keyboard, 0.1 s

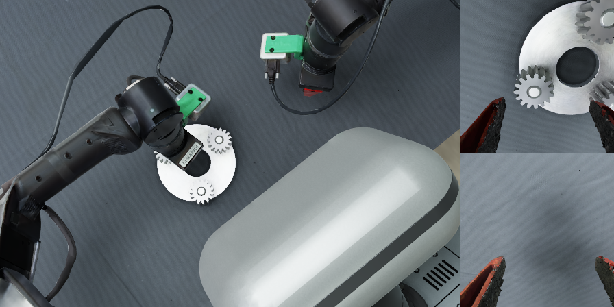R 135 938 305, -7 100 1, 12 0 99, 68. L -98 963 180, 1 100 -1, 79 -1 -61, 68. Camera 1037, 0 98 17, 100 0 0

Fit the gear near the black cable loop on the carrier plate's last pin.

L> d2 r9 s2
